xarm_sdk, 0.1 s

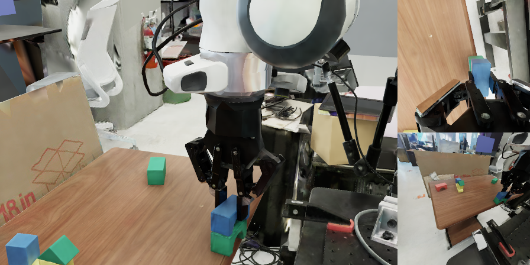R 424 7 56, 0 0 -100, -98 22 0, 29. Camera 272 548 367, 33 -88 -34, -94 -35 0
arm.set_servo_cartesian([423.9, 6.8, 56.0, 179.9, -0.1, -102.5])
arm.set_gripper_position(281)

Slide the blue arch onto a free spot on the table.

arm.set_servo_cartesian([447.2, 5.0, 68.9, 180.0, -0.1, -102.1])
arm.set_gripper_position(0)
